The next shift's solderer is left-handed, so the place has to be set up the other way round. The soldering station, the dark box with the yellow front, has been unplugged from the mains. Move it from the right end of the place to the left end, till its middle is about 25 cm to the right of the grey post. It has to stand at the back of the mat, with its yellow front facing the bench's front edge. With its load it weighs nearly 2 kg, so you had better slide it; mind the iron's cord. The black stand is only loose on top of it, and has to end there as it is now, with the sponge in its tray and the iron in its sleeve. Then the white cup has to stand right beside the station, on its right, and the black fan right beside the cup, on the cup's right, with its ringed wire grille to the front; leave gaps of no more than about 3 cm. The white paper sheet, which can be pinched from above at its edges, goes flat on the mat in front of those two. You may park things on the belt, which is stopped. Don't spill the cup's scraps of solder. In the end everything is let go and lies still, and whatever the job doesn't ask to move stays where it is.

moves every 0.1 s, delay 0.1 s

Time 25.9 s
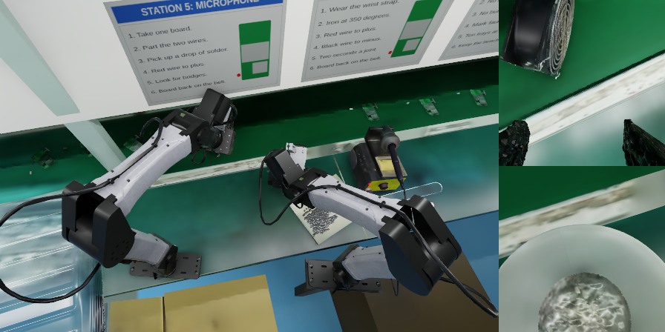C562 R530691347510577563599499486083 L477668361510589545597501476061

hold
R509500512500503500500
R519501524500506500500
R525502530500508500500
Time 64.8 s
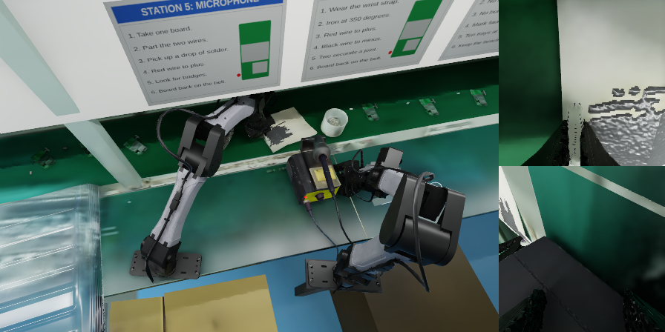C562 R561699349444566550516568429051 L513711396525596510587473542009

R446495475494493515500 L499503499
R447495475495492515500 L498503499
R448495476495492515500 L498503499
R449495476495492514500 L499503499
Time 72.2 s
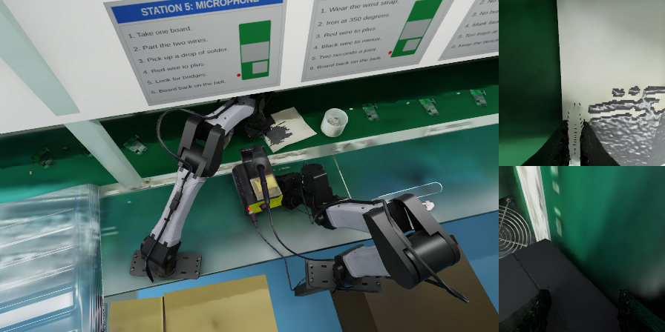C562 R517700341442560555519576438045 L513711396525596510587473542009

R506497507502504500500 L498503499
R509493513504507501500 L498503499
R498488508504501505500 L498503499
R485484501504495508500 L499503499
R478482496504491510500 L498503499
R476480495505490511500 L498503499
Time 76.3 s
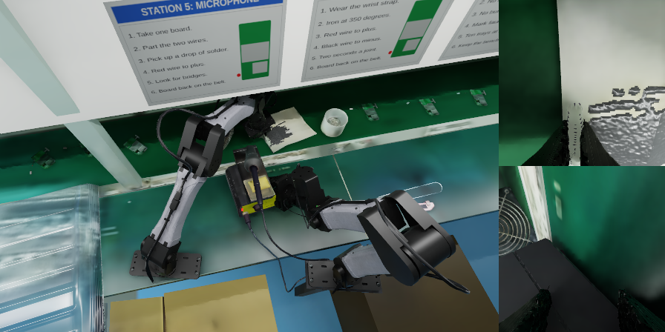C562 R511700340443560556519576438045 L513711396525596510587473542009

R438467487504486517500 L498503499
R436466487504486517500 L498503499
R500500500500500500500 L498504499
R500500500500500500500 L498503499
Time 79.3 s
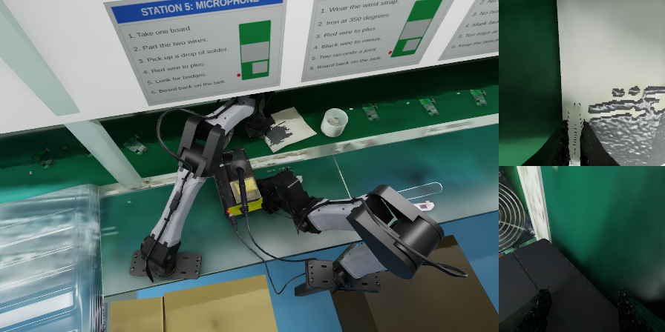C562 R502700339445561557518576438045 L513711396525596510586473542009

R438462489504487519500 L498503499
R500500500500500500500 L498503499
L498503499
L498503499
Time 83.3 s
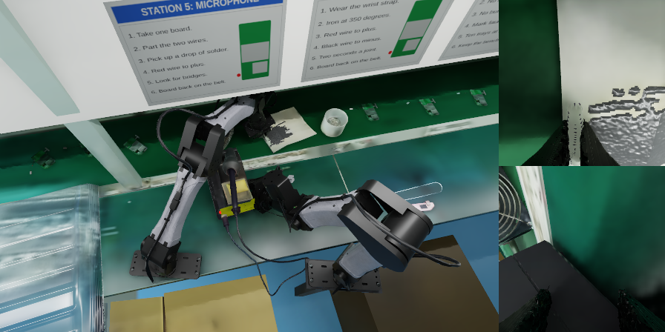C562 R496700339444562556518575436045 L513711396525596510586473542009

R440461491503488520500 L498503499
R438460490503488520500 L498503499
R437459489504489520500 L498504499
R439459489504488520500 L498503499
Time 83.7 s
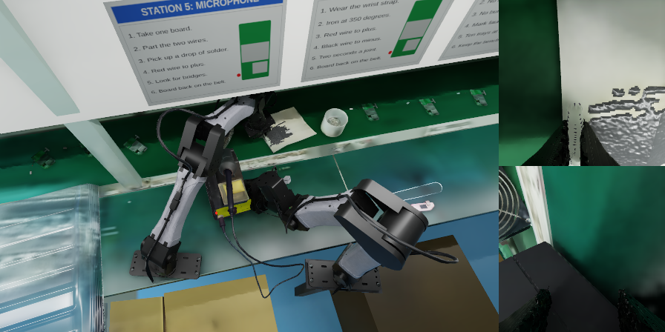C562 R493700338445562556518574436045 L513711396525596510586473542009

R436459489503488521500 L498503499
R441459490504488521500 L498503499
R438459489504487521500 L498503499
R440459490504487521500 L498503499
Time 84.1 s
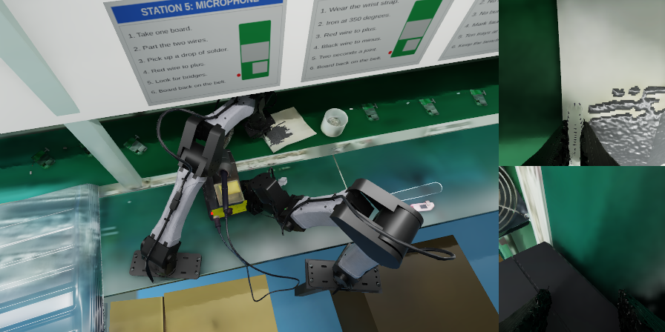C562 R490700338446562557517574435045 L513711396525596510586473542009

R441459490504487521500 L498503499
R439458489504487521500 L498503499
R440458489504487521500 L498503499
R441458489504487521500 L498503499
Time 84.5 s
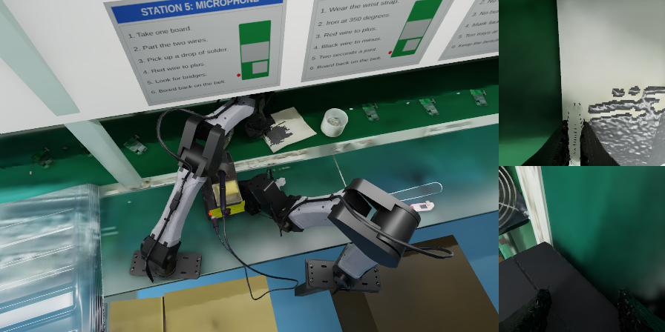C562 R489700338446562557517574435045 L513711396525596510586473542009

R438458488503486521500 L498503499
R439458489504486521500 L498503499
R440458489503486521500 L498503499
R442458489504486521500 L498503499
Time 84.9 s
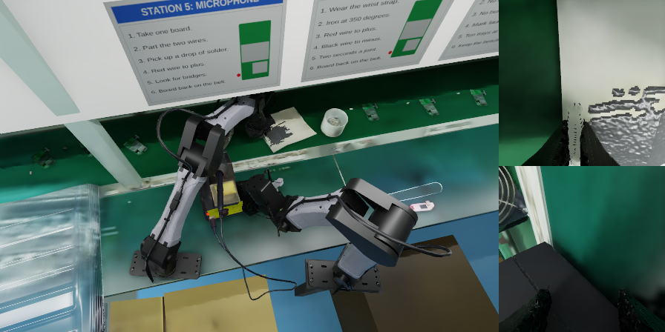C562 R487701337446562557517574435045 L513711396525596510586473542009

R500500500500500500500 L498503499
R500500500500500500500 L498503499
R498499499 L498503499
R497499498 L498503499
R501497507502504501500 L498503499
R505494515503508501500 L498503499
R490485509504502507500 L498503499
R474476502504496512500 L498503499
R466470499504493515500 L498503499
R460465497504490518500 L498503499
R457462496504489519500 L498503499
R455460494504488520500 L498503499
R451459493504487521500 L498503499
R448458492504487521500 L498503499
R443458491504487521500 L498503499
R438457489504487521500 L498503499
R439457490504487521500 L498503499
R440457490504487522500 L498504499
R500500500500500500500 L498503499
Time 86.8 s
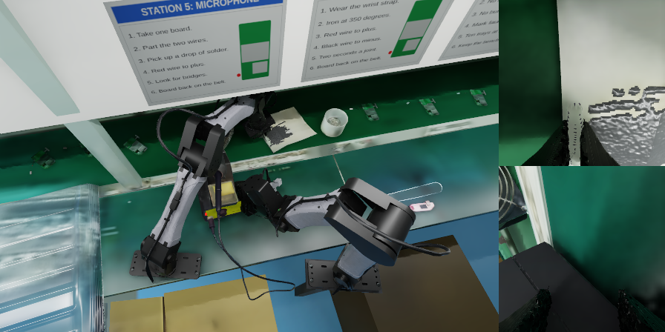C562 R486701337447562557517574435045 L513711396525596510586473542009

R500500500 L498503499
R498499499 L498503499
R498499499 L498503499
R512494499500499500500 L498503499
R526490499 L498503499
R538485499 L498503499
R531485504 L498503499
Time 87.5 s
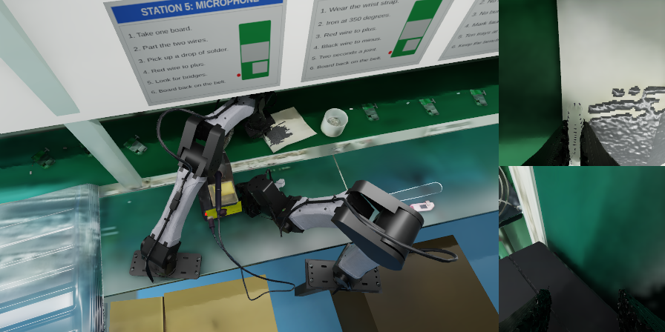C562 R491700335446564554519572433045 L513711396525596510586473542009

R528484508507495498500 L498503499
R529485510510489495500 L498503499
R530486511511489494500 L498503499
R530484513512486493500 L498503499
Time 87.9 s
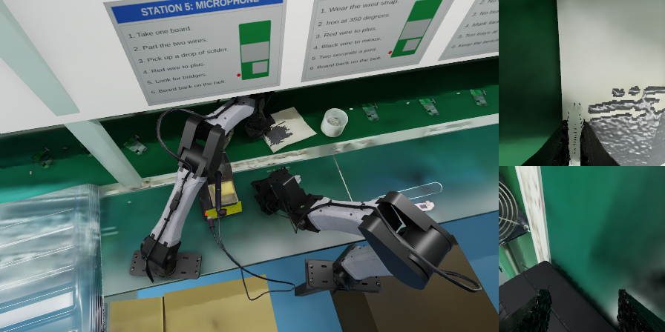C562 R503698337447565554524572435045 L513711396525596510586473542009

R530484512513483492500 L498503499
R530486511512484492500 L498503499
R531486510513483492500 L498503499
R531487509514481491500 L498503499
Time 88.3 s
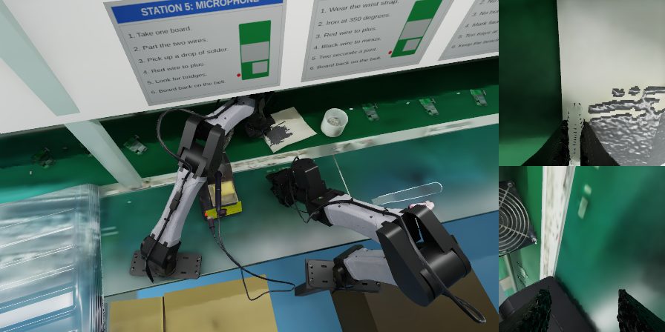C562 R514696341446566553536575445045 L513711396525596510586473542009

R529487510513482492500 L498503499
R529484512514481491500 L498503499
R529480514516480491500 L498503499
R526475518517481492500 L498503499
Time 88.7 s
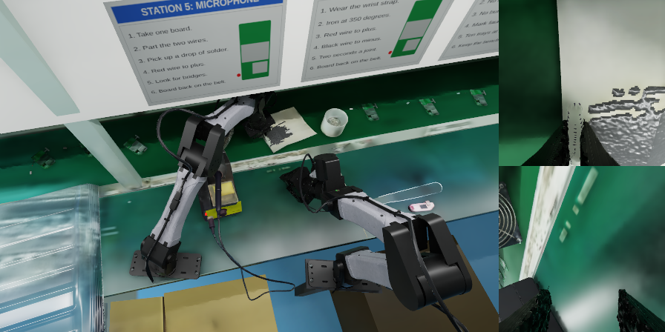C562 R527697342445568548550573454045 L513711396525596510586473542009

R528475519518481492500 L498503499
R530477518517479491500 L498503499
R529481517515481491500 L498503499
R530485516514481490500 L498503499
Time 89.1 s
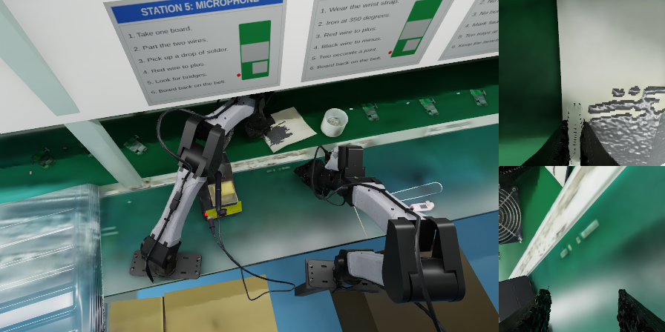C562 R538692346444567549562573471045 L513711396525596510586473542009

R532487514514480489500 L498503499
R531488513513482490500 L498503499
R533487514513481490500 L498489496501502499493
R534487514513480490500 L498474493503503496493
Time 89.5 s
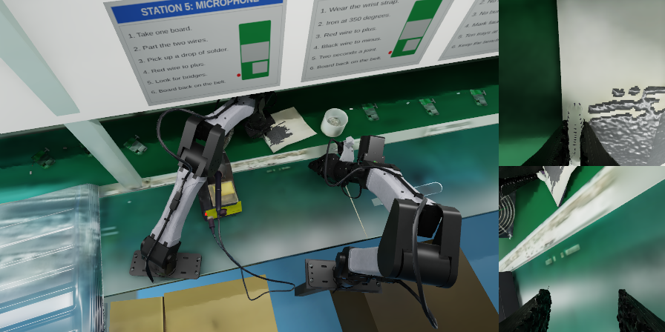C562 R549690350443568546572569488045 L513711396525596510586473542009

R532488514512482491500 L499466491503504495493
R534489513513482490500 L499452488504505493493
R534489511512481490500 L500439488505506491493
R532490511511483491500 L502431490507506490493
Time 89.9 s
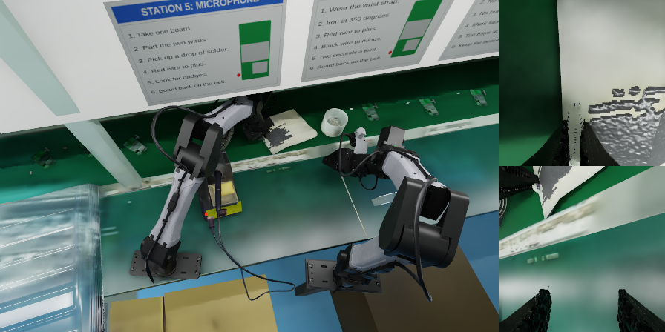C562 R561688354443569544579562506045 L512711392528596508587471541009

R531491514511483490500 L506425487510506489493
R517494509508487494500 L507429490510506491493
R519495513508487493500 L508428482509507491493
R521495514508488493500 L511430475508508492493
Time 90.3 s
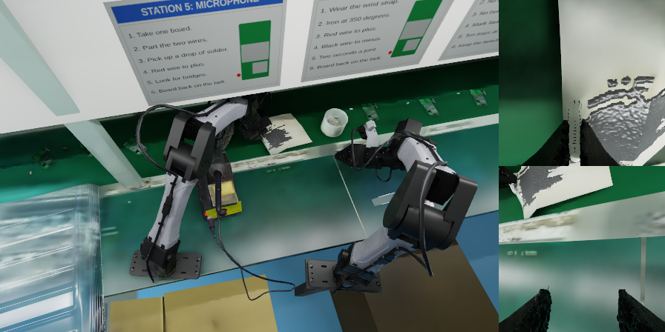C562 R570686357443570542582553523045 L511704390532594510585467540009

R524496521509487492510 L513433461506509493493
R517497516507490494510 L514438464505509494493
R514499516507490494506 L518444455503509496493
R515500518507489493500 L518451454504508497493
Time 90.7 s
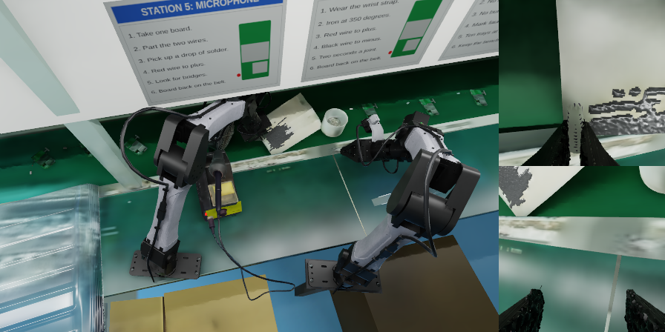C562 R575685362442571541581546536055 L512697383535593510586464537009

R515500517506492494500 L511456466505506497493
R515502521506491492510 L511460464505505498493
R514504523506490492510 L510462464505503498493
R515505530507489490505 L510461458506503498493
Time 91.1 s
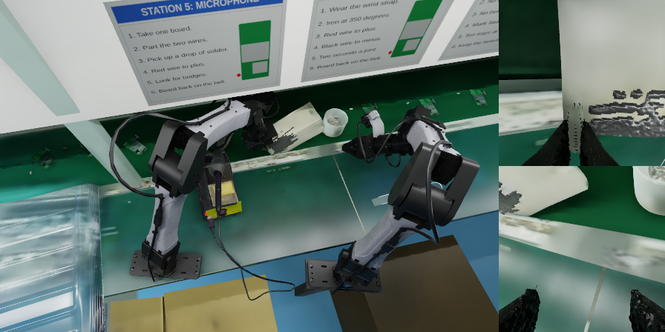C562 R578685367442571540580539547062 L515694371534594505589466532009

R512506523506492492500 L509460469507502498493
R509506522505491491510 L511456472508501497493
R509506526506489491510 L510454473509501497493
R511507534508487489505 L509455465509501498493
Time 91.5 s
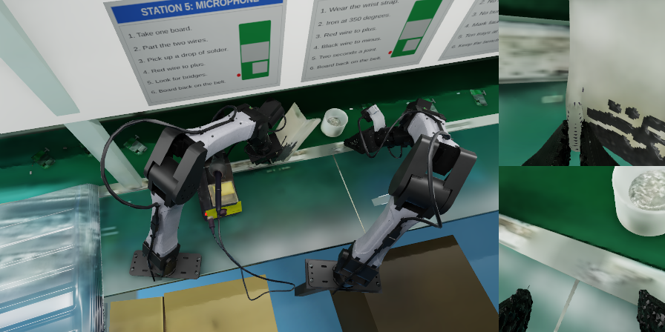C562 R582686374443572540577530556072 L517695357531595500591471529009

R508508525505491492500 L508454479511500496493
R507508523505491492510 L506453482512499496493
R508508525505490491510 L505455481512499496493
R510508532507488489506 L505457473511499497493
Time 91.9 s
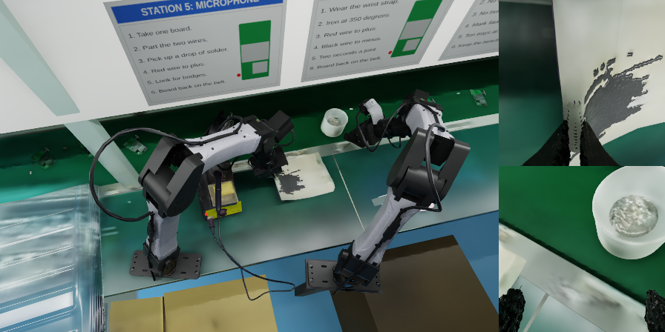C562 R584688382445573540573519566081 L519694344528596496593474526009

R507508524505491492500 L507458481511500496493
R507510522504490492510 L504460481511499497493
R508510524504490491510 L500464479511499498493
R510510531506488489505 L497467472510499499493
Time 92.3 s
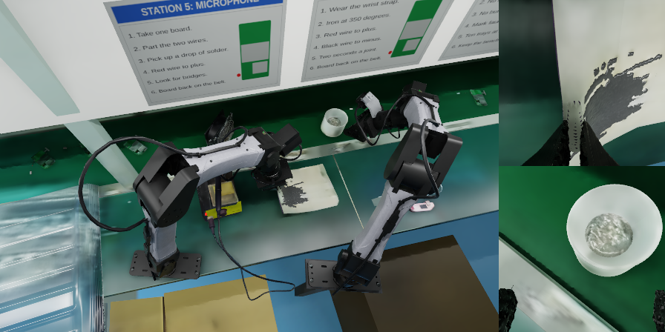C562 R586689390446575540567509574091 L521693333525597495594477523009

R506510522504491492500 L500464480510500497493
R503509510501494495500 L494469483509499500493
R501508502499497497500 L488475484508498505493
R502507502 L484479480508499508493
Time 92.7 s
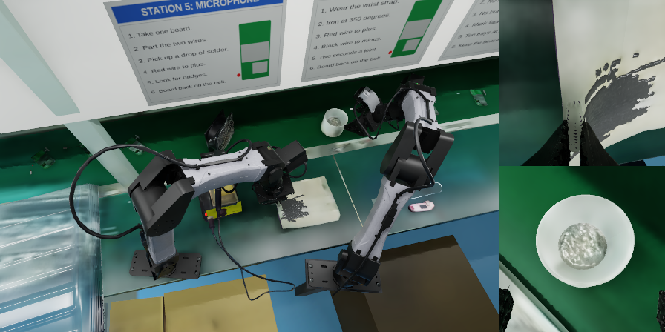C562 R588690396448576539560500580094 L519694322519598494596482521009

R503506503 L480484478507500510493
R503506504 L474489481506500512493
R502505503 L472491486506499512493
R501504502 L475495491506499511493
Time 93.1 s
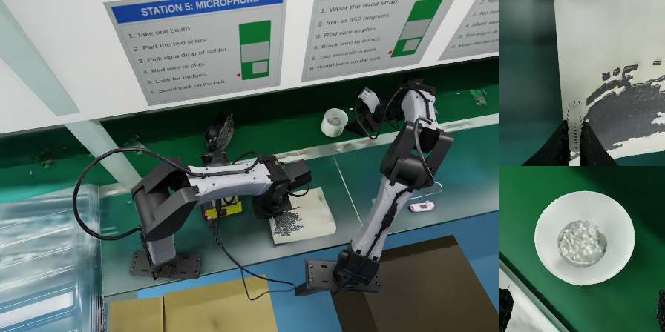C562 R589691397448577538559500581094 L513698312504600492598498518009

R500502500 L479497495506499509493
L483499498506499508493
L488496502507500505493
L492495505507500504493
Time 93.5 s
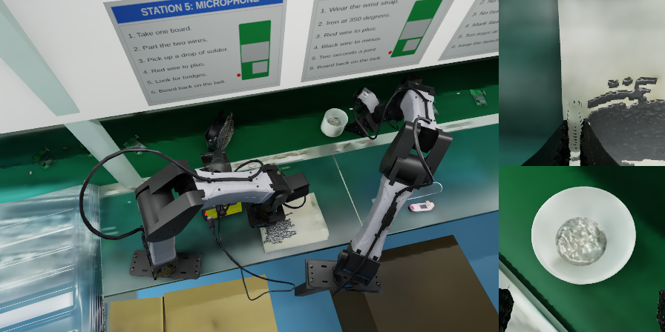C562 R589691397449577538559500581094 L507703307492599490598510518009

L495493507507500502493
L497494509507500502493
L497493509507500501493
L498494509507500501493
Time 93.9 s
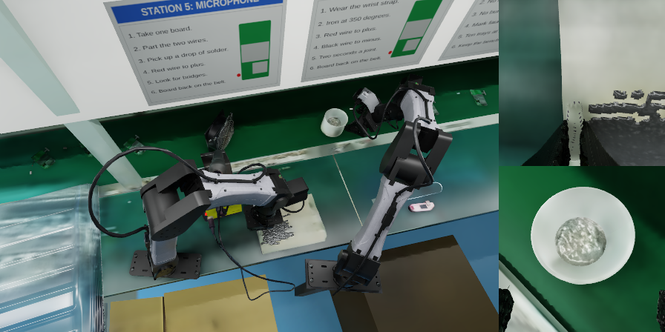C562 R589691397449577538559500581094 L505706306487599489597514518009

L497496508507500501493
L496498508506500502493
L496499508506500502493
L496498508506500502493
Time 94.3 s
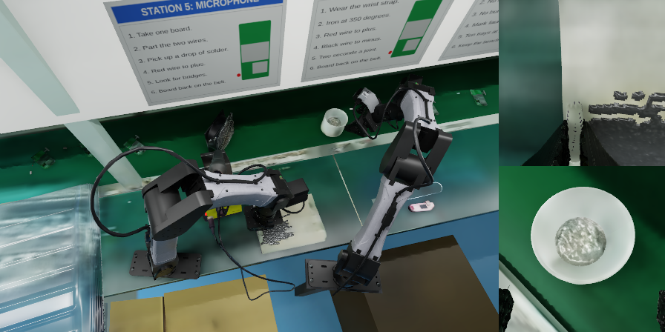C562 R589691397449577538559500581094 L505706306487599490597515518009

L496497508506500502493
L496497508506500502493
L496497508506500502493
L496497508506500502493
L496497508506500502493
L496497508506500502493
L496497508506500502493
L496497508506500502493
L496497508506500502493
L496497508506500502493
L496497508506500502493
L496497508506500502493
R493513505 L496497508506500502493
R486524509500501501500 L496497508506500502493
R486527509 L496497508506500502493
R483530511 L496497508506500502493
R486527514 L496497508506500502493
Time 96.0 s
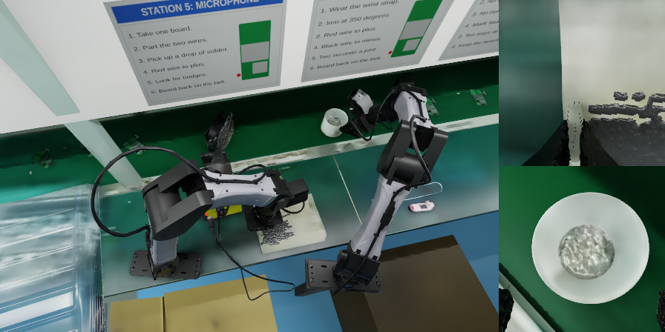C562 R585695398448577537558501581094 L505706306487599490597515518009

R487524514 L496498508506500502493
R491519510 L496497508506500502493
R492518508 L496497508506500502493
R494516508 L496497508506500502493
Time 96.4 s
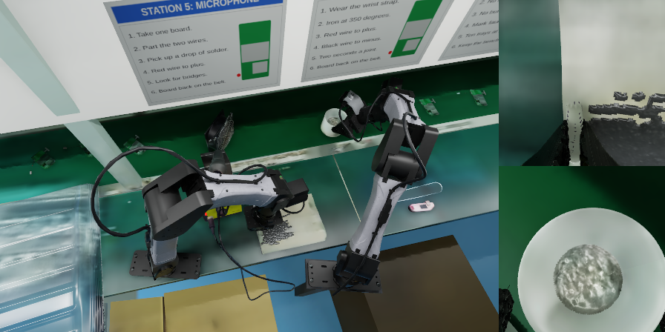C562 R580699402447577537558501581094 L505706306487599490597515518009

R494517507 L496497508506501502493
R493518506 L496497508506501502493
R494517506 L496497508506501502493
R495516506 L496497508506501502493
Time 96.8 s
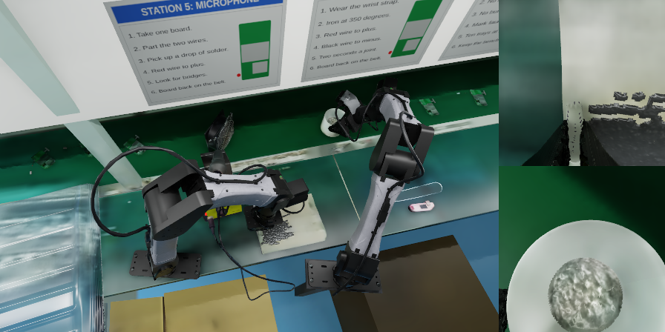C562 R578701404447576538559501581094 L505706306487599490597515518009

R495516506 L496497508506501502493
R496514505 L496497508506501502493
R498511504 L496497508506501502493
R500509503 L496497508506501502493
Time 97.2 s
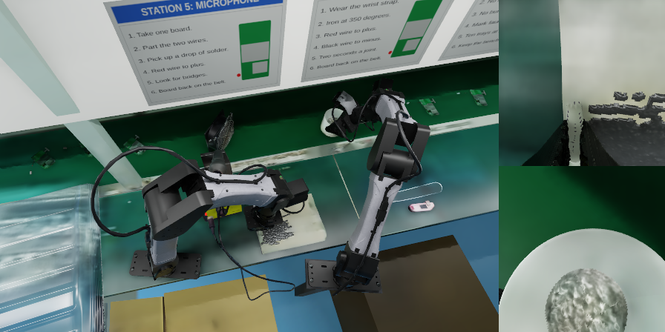C562 R576703405447576537559501581094 L505706306487599490597515518009

R501509502 L496497508506501502493
R501509502 L496497508506501502493
R501509502 L496497508506501502493
R501508502 L496497508506501502493
